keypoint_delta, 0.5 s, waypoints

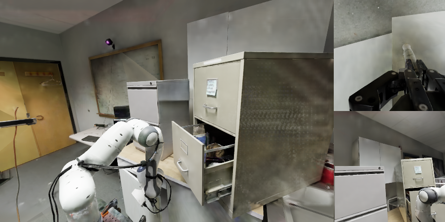R -152 902 813, 13 98 11, -64 0 77, 12. Camera 690, -1 23 97, 100 5 0

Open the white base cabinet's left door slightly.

R463499468466503485482503466
